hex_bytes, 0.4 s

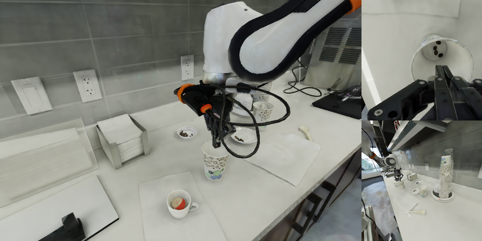R 97 315 425, 2 100 -1, -37 1 93, 5. Camera 447, -2 48 88, 100 3 0

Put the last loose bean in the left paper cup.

8018028C7800800800FF0
